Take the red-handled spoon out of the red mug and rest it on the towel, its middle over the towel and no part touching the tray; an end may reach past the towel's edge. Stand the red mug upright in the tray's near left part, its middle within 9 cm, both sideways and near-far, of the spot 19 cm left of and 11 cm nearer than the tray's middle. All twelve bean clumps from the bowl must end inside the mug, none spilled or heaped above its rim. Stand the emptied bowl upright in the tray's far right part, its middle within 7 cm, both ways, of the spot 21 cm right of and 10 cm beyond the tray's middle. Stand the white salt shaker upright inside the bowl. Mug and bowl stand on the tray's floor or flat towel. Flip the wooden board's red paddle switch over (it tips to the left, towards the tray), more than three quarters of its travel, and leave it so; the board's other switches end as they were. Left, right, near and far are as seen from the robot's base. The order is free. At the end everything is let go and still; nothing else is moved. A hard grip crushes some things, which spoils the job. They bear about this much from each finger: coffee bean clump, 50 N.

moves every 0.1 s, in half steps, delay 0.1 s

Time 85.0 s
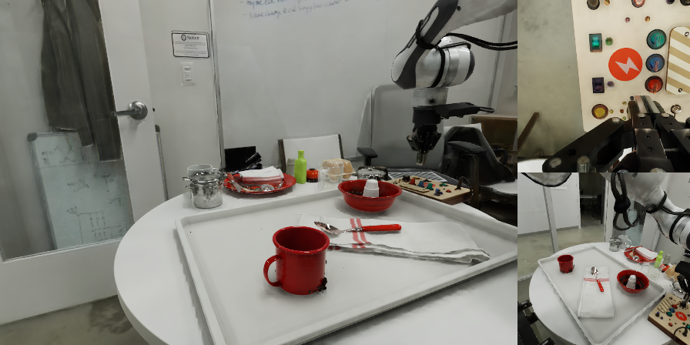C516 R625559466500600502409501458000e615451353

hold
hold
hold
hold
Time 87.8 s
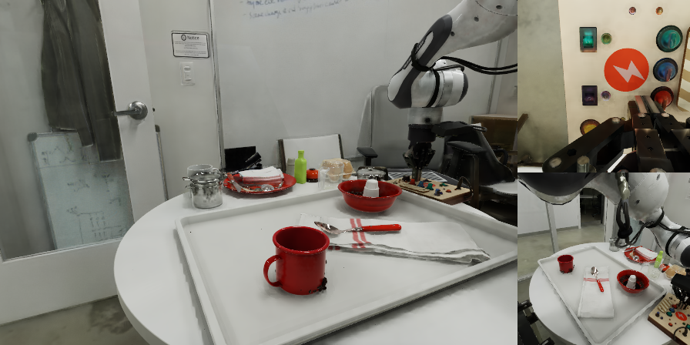C516 R623572467499600501412499453000e616460357

R485494477
R489492478
R494490479
R496488478
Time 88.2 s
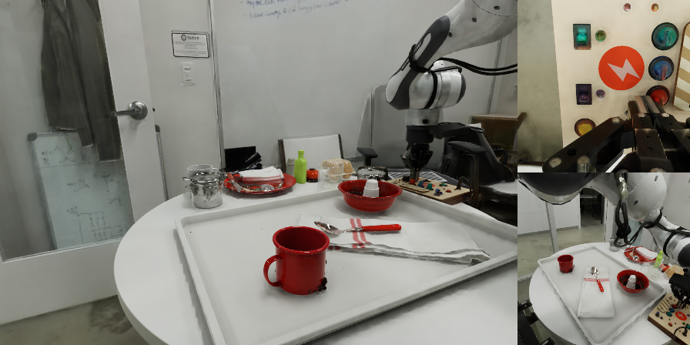C516 R622572467499600501412500452000e615460357

R496488478
R496490478
R499494482
R502498487
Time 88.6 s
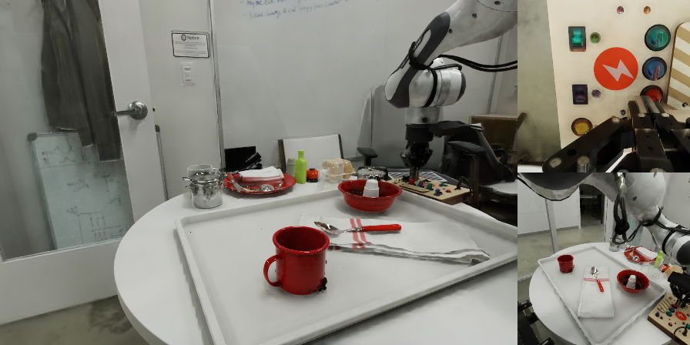C516 R621571466499600501412499453000e615458356

R506502492
R508504498
R507504502
R504502505
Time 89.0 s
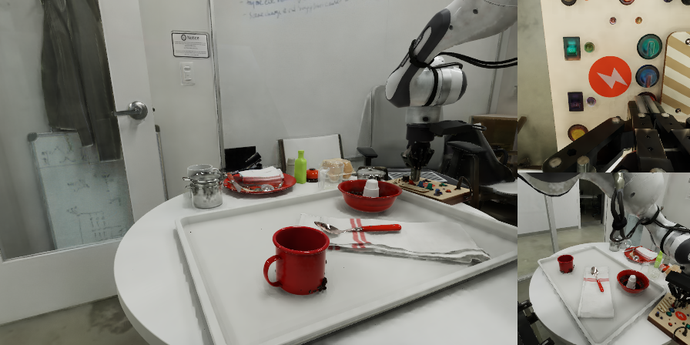C516 R621571464500600500411499454000e614456355

R502500506
R500500506
R500500506
R499502504
R499502504
R500502506
R500502506
R500502506
R501502504
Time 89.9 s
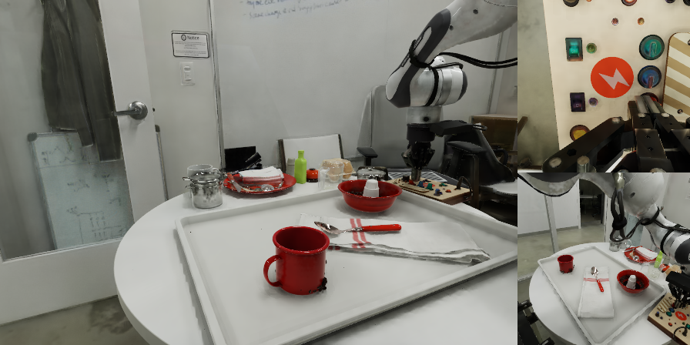C516 R621571464500600500411500454000e614456355

R501504504
R501504502
R501504502
R505486503
R507468504
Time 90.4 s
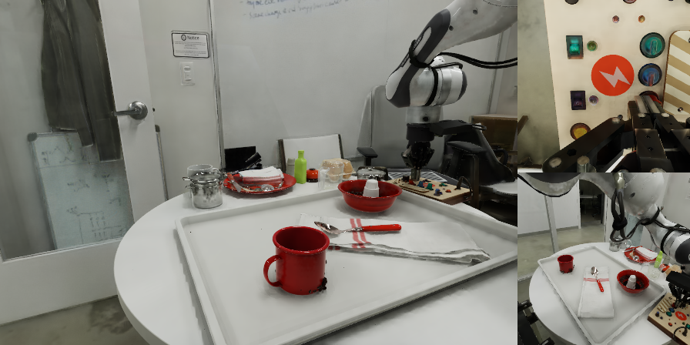C516 R621571464500600500411500454000e614456355

R512440505498500501540
R511418501498500501540
R509408495496500501540
R506408492497500503540
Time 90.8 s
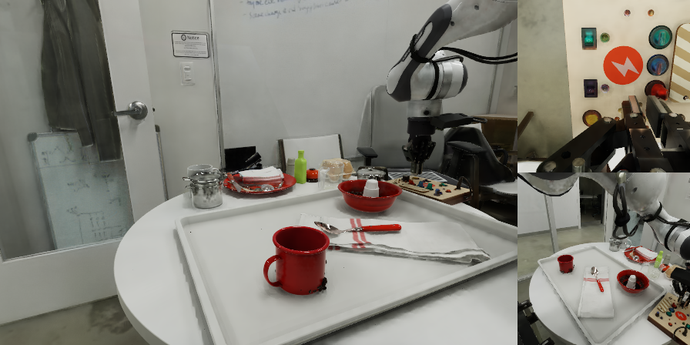C516 R623565467501600502412502453015e614455355

R504424486495500504540
R501440483495500504540
R501462481495500504540
R499478482495500504540
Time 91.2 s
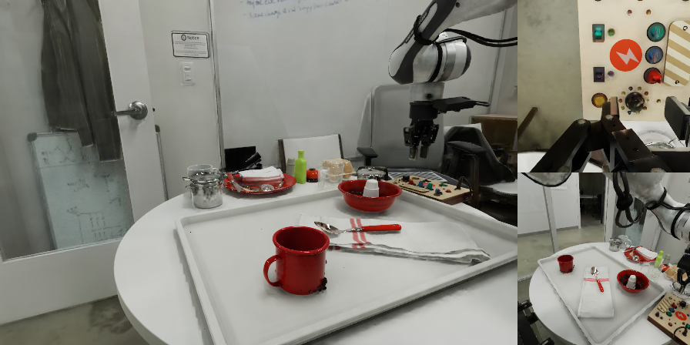C516 R624554468501600502412502453048e615451353

R499488482495500504531
R499490482495500504523
R499490484495500504514
R499490484495500504506
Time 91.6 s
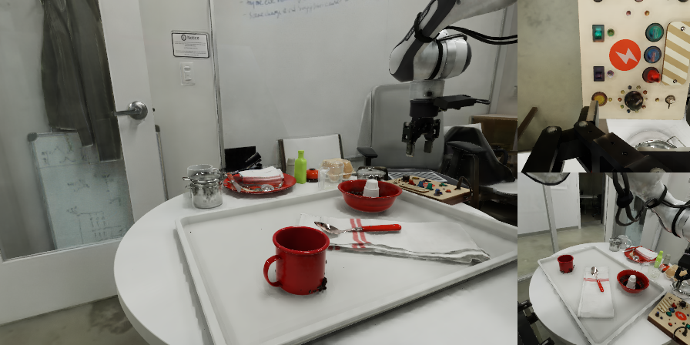C516 R624554468501600501412502453081e615450353

R500490485
R497490490
R496492493
R494498493
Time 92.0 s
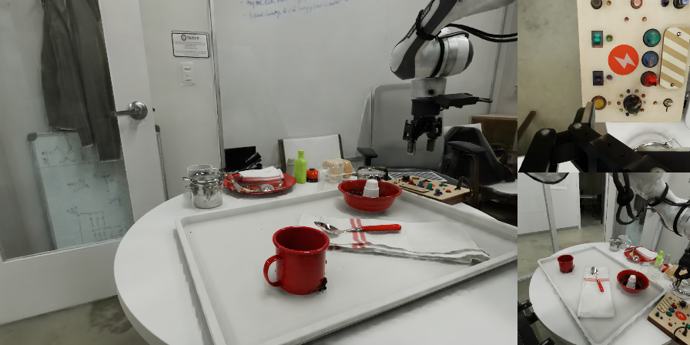C516 R624552467500600500411500454084e616450353

R496502495
R498504494
R501504496
hold
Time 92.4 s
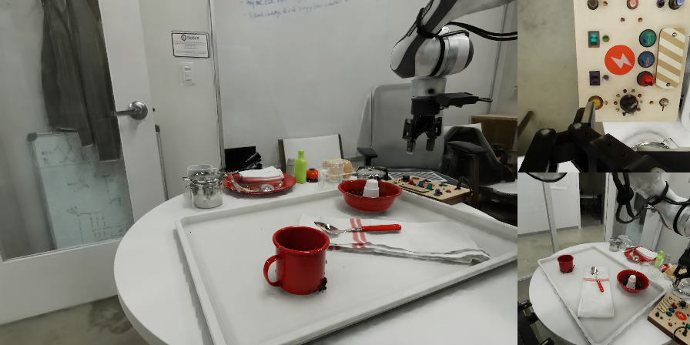C516 R624552466500600499411499454084e616449353

hold
hold
hold
hold
